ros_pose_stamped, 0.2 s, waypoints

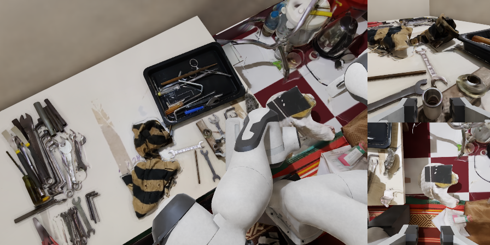R 219 -573 297, -1 1 -100, -6 -100 0, 23. L 288 -201 36, 44 69 -57, 85 -53 0, 33. Camera 170 18 1015, 26 -15 -95, -50 -87 0
right_pose: {position: {x: 0.2192, y: -0.5728, z: 0.2974}, orientation: {x: -1.000, y: 0.028, z: 0.007, w: 0.002}}
right_gripper: {position: 0.0227}
left_pose: {position: {x: 0.2876, y: -0.2013, z: 0.0357}, orientation: {x: -0.777, y: -0.427, z: -0.404, w: 0.225}}
left_gripper: {position: 0.0328}

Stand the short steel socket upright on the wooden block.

right_pose: {position: {x: 0.2193, y: -0.5730, z: 0.2975}, orientation: {x: -1.000, y: 0.029, z: 0.008, w: 0.002}}
right_gripper: {position: 0.0229}
left_pose: {position: {x: 0.2875, y: -0.2011, z: 0.0356}, orientation: {x: -0.777, y: -0.427, z: -0.404, w: 0.225}}
left_gripper: {position: 0.0343}
